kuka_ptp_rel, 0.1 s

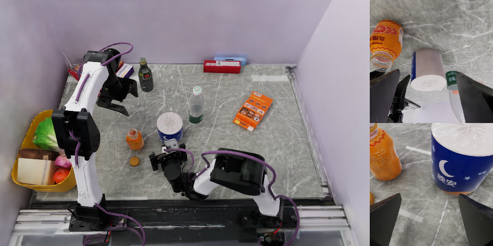R joints 72 120 44 62 51 10, 256 77 55, 93 35 -14, 35 -94 1, 85. L joints -7 119 117 -82 3 -77, 401 211 166, 10 -8 -99, 94 -33 12, 86. Camera -185 19 961, 53 -2 -85, -2 -100 2

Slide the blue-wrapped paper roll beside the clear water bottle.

R: PTP_REL {A1 -1.15, A2 0.54, A3 0.42, A4 -0.03, A5 0.29, A6 0.12}
R: GRIP(85.8)
L: PTP_REL {A1 1.27, A2 -1.45, A3 -1.62, A4 -0.43, A5 -0.16, A6 1.80}
